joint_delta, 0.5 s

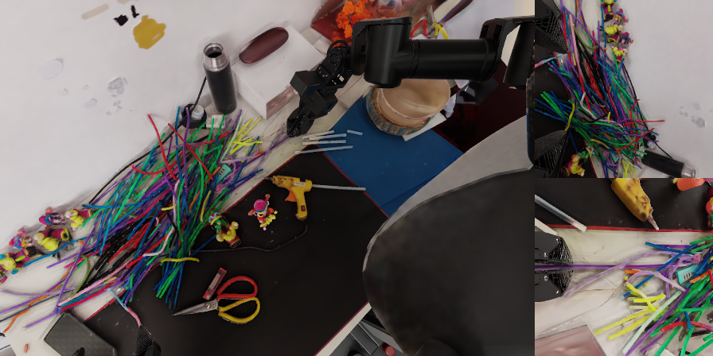R joints -22 -42 46 -103 1 35 54, 392 -110 6, 7 53 -85, 99 -13 0, 3. L joints 33 9 60 -140 0 45 -78, 264 446 223, 73 -31 -61, -39 -92 -1, 92. Camera 159 195 754, 23 -21 -95, -68 -73 0

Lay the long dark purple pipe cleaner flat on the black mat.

R506484494492497496503497
